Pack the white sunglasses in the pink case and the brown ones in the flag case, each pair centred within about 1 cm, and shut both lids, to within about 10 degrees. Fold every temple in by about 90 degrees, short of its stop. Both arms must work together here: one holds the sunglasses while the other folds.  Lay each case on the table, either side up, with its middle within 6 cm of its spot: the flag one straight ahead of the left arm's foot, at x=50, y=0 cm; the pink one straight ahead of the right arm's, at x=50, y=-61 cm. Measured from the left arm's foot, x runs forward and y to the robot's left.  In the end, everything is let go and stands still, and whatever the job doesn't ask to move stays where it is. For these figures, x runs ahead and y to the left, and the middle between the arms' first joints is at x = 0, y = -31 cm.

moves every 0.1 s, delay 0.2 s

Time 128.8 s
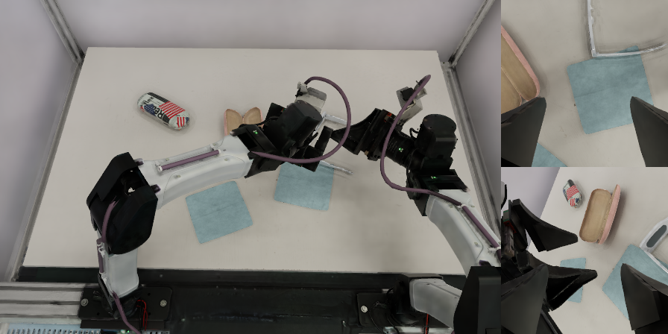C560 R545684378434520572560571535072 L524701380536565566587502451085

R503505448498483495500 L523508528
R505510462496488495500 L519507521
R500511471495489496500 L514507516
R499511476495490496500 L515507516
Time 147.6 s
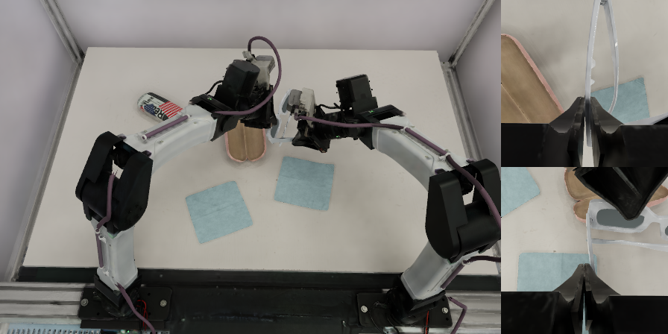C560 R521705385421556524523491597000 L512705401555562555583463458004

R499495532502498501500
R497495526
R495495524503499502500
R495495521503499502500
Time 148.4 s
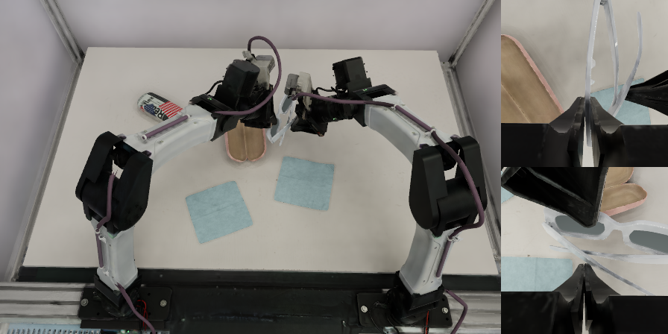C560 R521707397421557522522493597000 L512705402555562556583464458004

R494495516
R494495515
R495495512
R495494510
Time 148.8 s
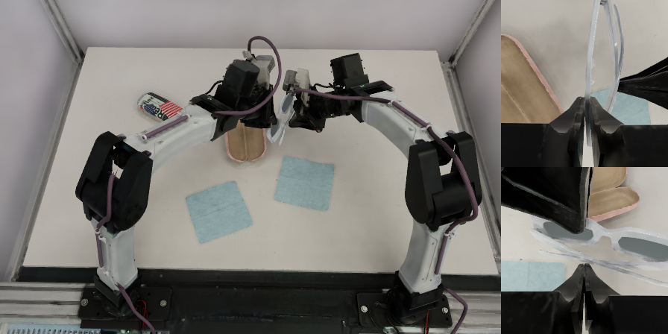C560 R520707399421557522522492597000 L512705402555562556583464458004

R496493509
R496492509
R496493509
R496493509
R496493507
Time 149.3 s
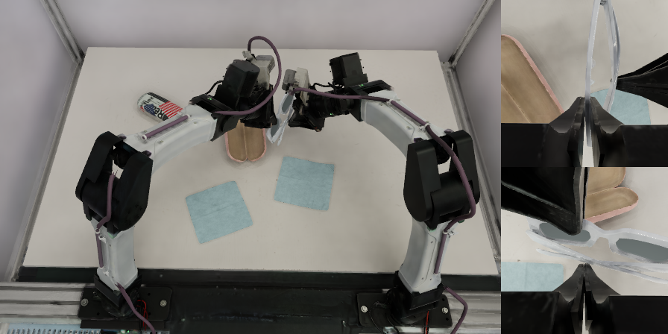C560 R520708400421557522522492597000 L512705402555562556583464458004

R497495505
R498497502
R499499501
hold
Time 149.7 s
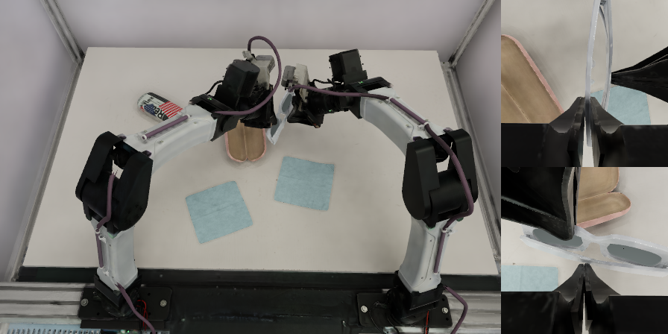C560 R519706402420556523522490597000 L512705402555562556583464458004

hold
hold
hold
R513496494
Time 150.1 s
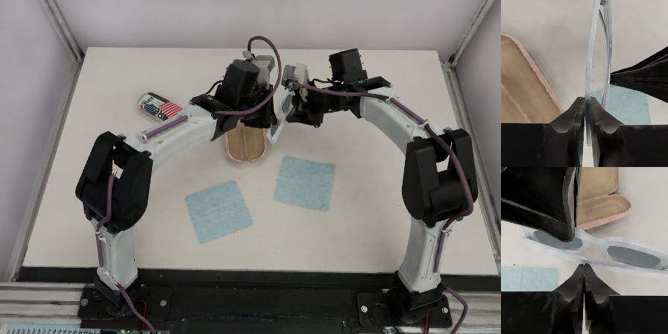C560 R519706402420555523521491597000 L512705402555562556583464458004

R525492486
R537488479
R523494488498498502500 L489501500498493498496
R502497500498495505500 L479501500496487497496
R484503507498493506500 L474501500495485497496
R474514512496491507500 L463501499494481496496
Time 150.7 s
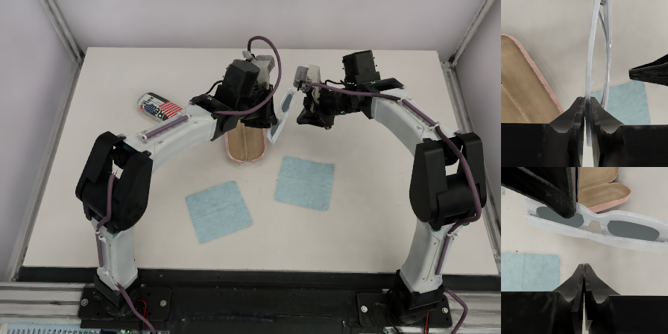C560 R525705401419554523522491597000 L512705401555562556583463459004

R471523514495490508500 L457497501494477496496
R475518513497491507500 L461496500495479496497
R480519511498492508500 L463498500495480496496
R485517506499493507500 L467503498494481497496
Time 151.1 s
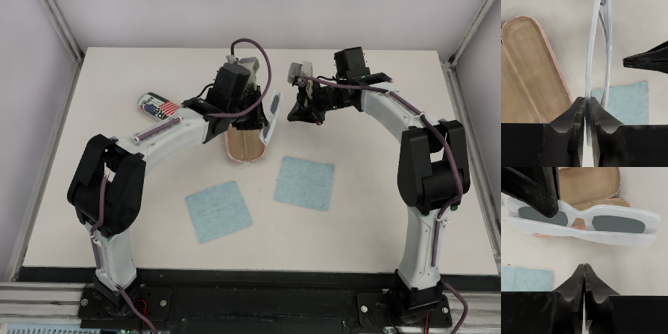C560 R520708405415550516516495599000 L506706401550564559586459471004

R488516506500493507500 L467508497494482498496
R489516505500493506500 L470507497494484498497
R492509503500495505500 L476506496496488499496
R495502500501497503500 L478507496496488499497
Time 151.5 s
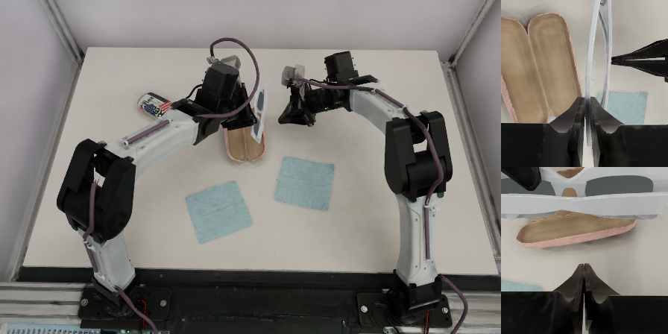C560 R514717409410544508509500600000 L499705402542564564588454489004

R498496498502498502500 L479509496496488500497
R498494498 L479511496496488500496
R499495498 L479511497496488500497
R500496497 L478511497497489500496
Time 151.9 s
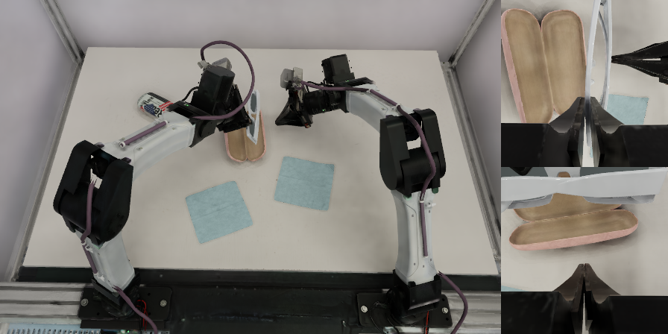C560 R513720410409541506507501600000 L496706402539565565588452496004

R500496497 L479510497497489500496
R500497497 L479509497497489500496
R500497497 L482505499499491499496
R500497497 L485502499500493500496
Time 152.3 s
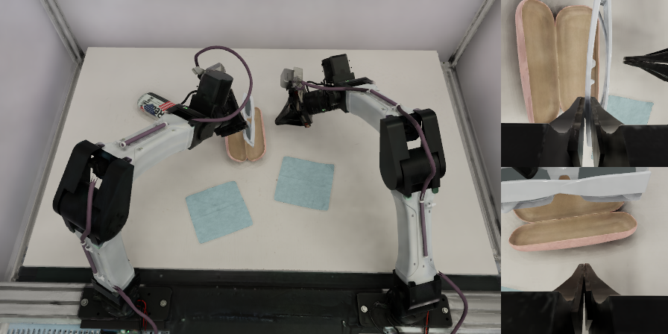C560 R513719410409540506506499600000 L493710402534568565587451505004

R500497497 L486501498500494500496
R501497497 L488499499501495500497
R501497498 L489499499501495500496
R501497498 L488499499501496501496
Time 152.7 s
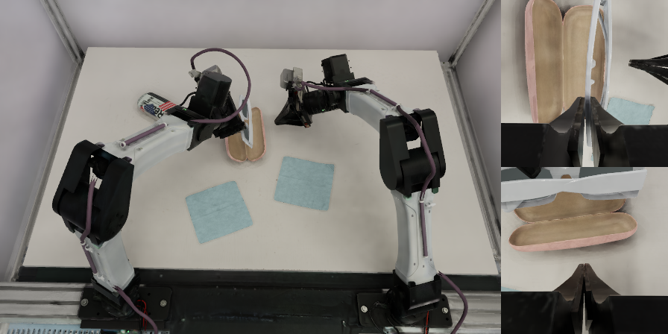C560 R513719410409540505506499600000 L492711402532568566587451509004

R501497498 L490499499501496501496
R501497499 L493499500
R500498499 L496501500
R500500500 L499502500
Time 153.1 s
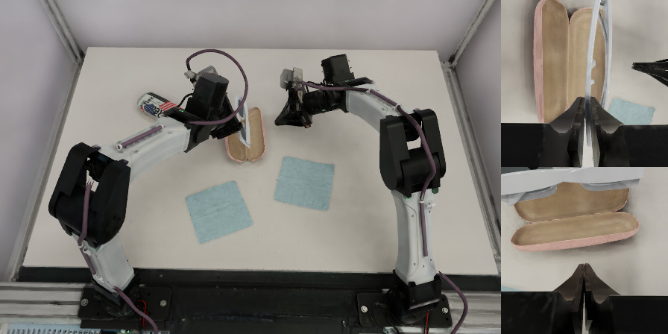C560 R513719410409540505505500600000 L490710401530568567586451511004

R500502500 L500502500
R500503500
R500503500
R500503500
R500502500
R500502500
R500502500
R500502500
R500502500
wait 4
R499507501 L499512501499501499496
R498511501 L497521502
R498513502 L496528502
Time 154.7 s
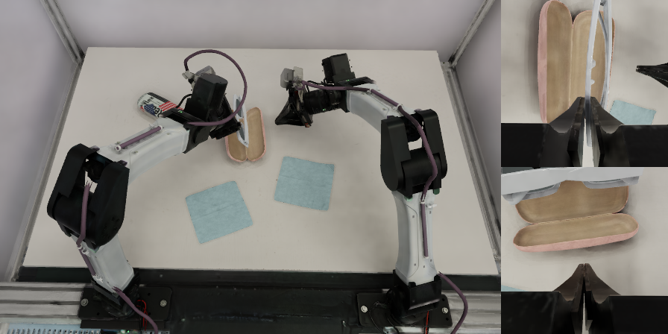C560 R513718409409540505505499600000 L489710401529568568586451512004

R498512502 L498527501
R497516503 L501525500
R497520503 L503519500
R497522503 L503518500
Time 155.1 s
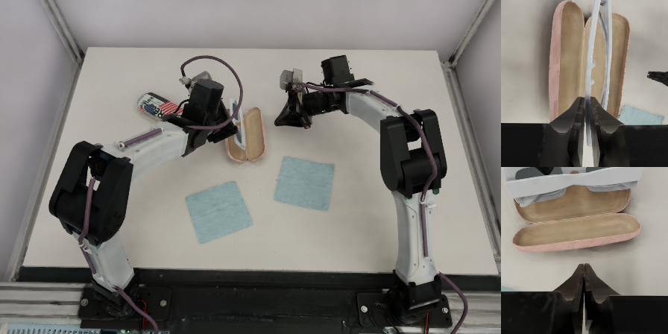C560 R512719409409540505505498600000 L487716402528568568586451514004

R497521503 L502516499
R498522503 L502516499
R498522503497501499500 L502516498
R498523503497501499500 L502517498
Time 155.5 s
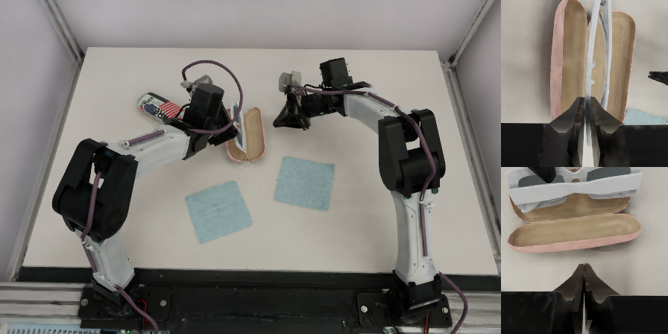C560 R512721409408540506505497600000 L487718403529567568586450513004

R498524502497501499500 L501519498
R498523502497502499500 L501518497
R499520502497502499500 L502515497
R500517502 L501511498
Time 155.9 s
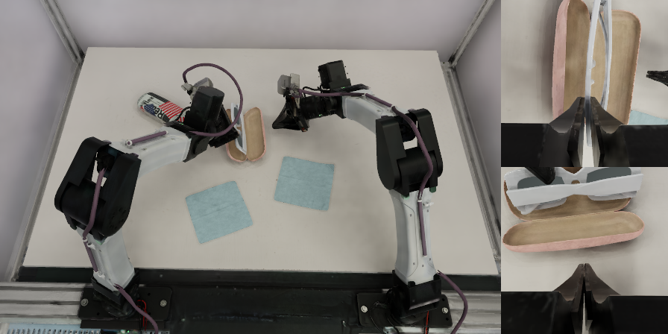C560 R511724409408540505505497600000 L487721403529567569586450513004

R500515503 L502509498
R501515503 L501509497
R501515502 L501510497
R501516502 L501509497
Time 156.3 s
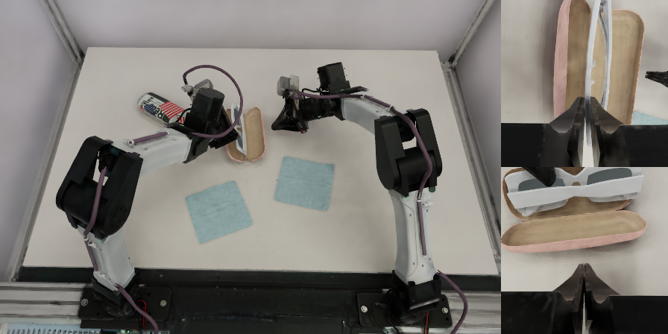C560 R511724409408539506505497600000 L487722403529567569586450513004

R501514502 L500507497
R501510502 L500503498
R501504502
R501499503
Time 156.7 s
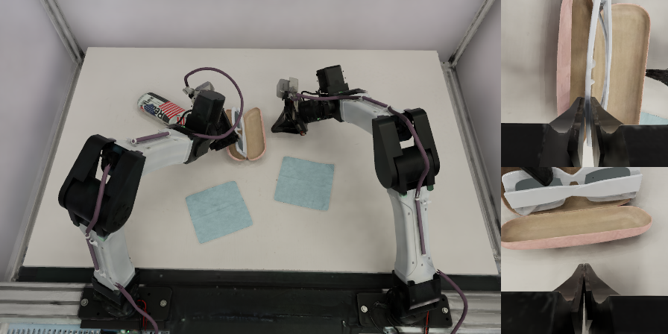C560 R511727409408540505505499600000 L488724402529568567586450513004

R500497502
R500498502
R500497501
R500497501
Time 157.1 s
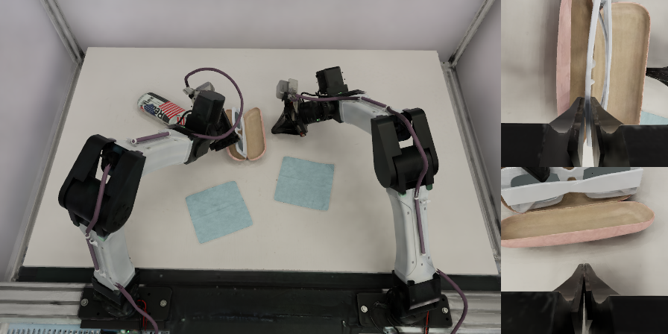C560 R511729410409540505506501600000 L488724402529568567586450512004

R500497500
R500497500
R500497500
R500497500
R500497500
R500497500
R500497500
R500497500
R500497500
R500498500
R500498500
R499499500 L500499500500500499514
R498500500 L500499500500500499509
R498501500 L500499500500500499507
R497502499
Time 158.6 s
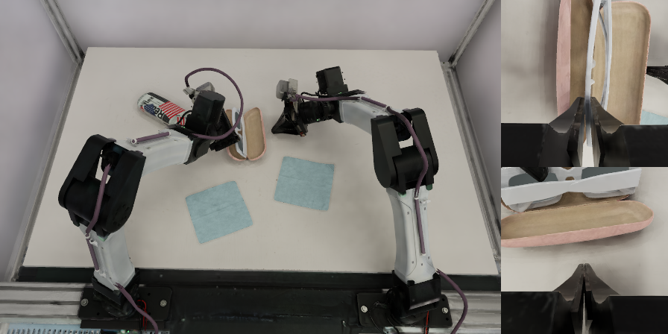C560 R511729410409541506506500600000 L488724402530568567586450512010

R497503499501499500500 L497493501
R497504499 L495489501
R497504499 L492484500
R498505499 L491480500
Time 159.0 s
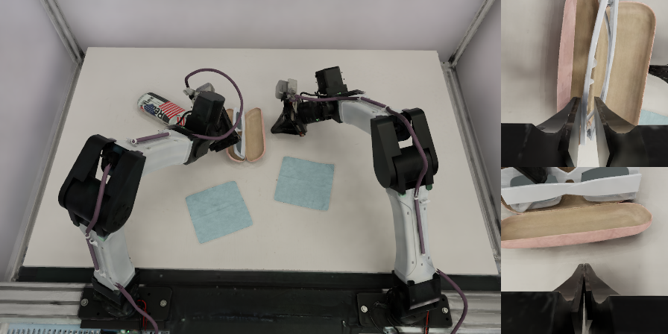C560 R510729410409541505506500600000 L487725402530568567586450512013

R498505499 L490478499
R498506500 L491478499
R497506499 L494483502504507504500
R497506499 L497486505507513507500
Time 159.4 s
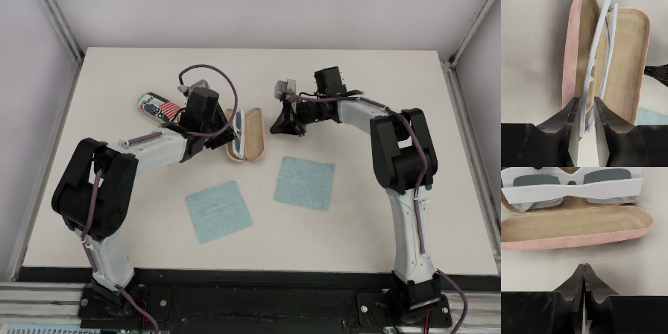C560 R510729410409540505505499600000 L485721402530568567585450513013

R497507499 L500488508511518509500
R497508498499499500500 L502488510513520510500
R498508499 L503486513515522510500
R498508499 L504486514516522510500
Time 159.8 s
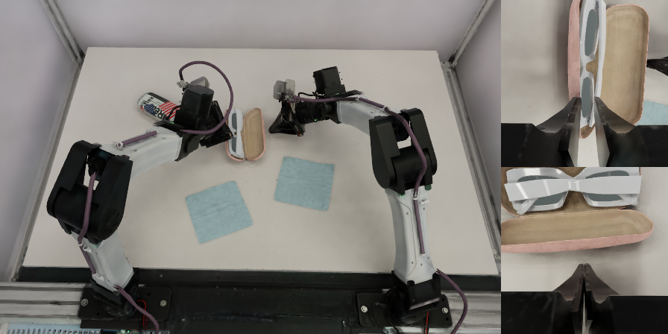C560 R509729410409540505505498600000 L483720401532568566589454503013

R497509499 L505487515517523510500
R497509498 L505488515517523510500
R496509499 L506489515517523510500
R497509499 L505491515516523510500
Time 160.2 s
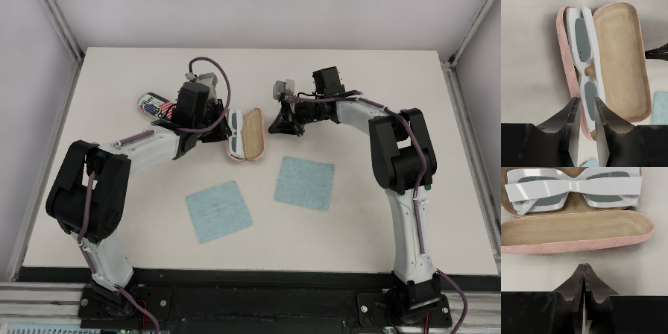C560 R509729409409540505505498600000 L482718403539564566591464481013

R497509499 L505493515516523510500
R497510499 L506495515516523510500
R497510500 L506496515516524510500
R498510499 L507496514516524510500
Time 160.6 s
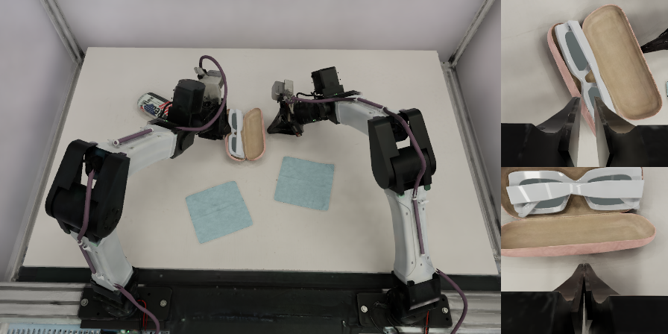C560 R508728409408540505504498600000 L482717405547560565588476459013

R499510499 L507497512516524510500
R500511500 L507497512517524510500
R499511499 L507503511514518506500
R499510499 L506511510510512503500
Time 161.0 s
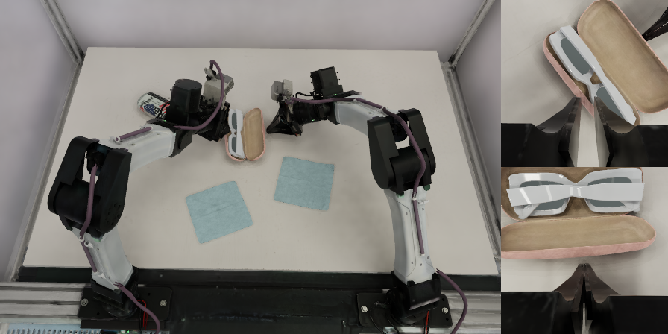C560 R507728409408540505504497600000 L482719406554558560579490439013

R499510499 L502516508506507501500
R498509498 L497521503503504500500
R497507499 L492520500502503500500
R497506499 L491516500502502500500
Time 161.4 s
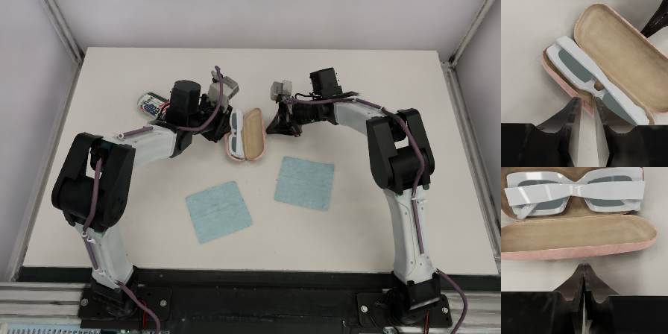C560 R507729409408540505504498600000 L482721408559556559572498430013

R495505498 L493512501
R494505498 L495510501
R492504498 L498508501
R491503498 L499507501
